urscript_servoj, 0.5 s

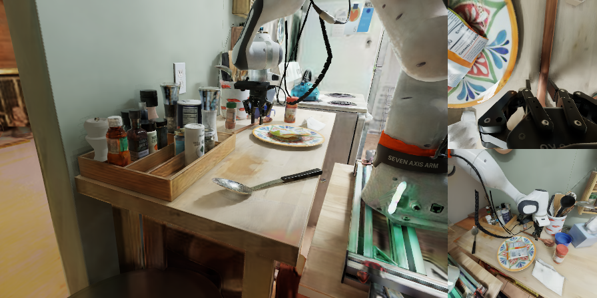R joints -10 34 -29 -110 22 137 44, 488 -379 21, -4 0 -100, 99 -12 -4, 37. Camera 109 649 293, 43 -83 -35, -88 -47 3
servoj([-0.1696, 0.5999, -0.5082, -1.9114, 0.3864, 2.3966, 0.7658])
rq_move(148)

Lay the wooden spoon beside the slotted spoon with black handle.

servoj([-0.1836, 0.6194, -0.4915, -1.9028, 0.4033, 2.4129, 0.7519])
